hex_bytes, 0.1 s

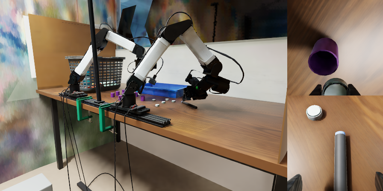R 250 200 910, -27 62 74, 94 1 33, 62. L -22 181 1023, -1 100 -1, -13 -1 -99, 20. Camera 242, 0 20 98, 100 0 0

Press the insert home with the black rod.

8008008008008008005CA7FB800803800800800DAB
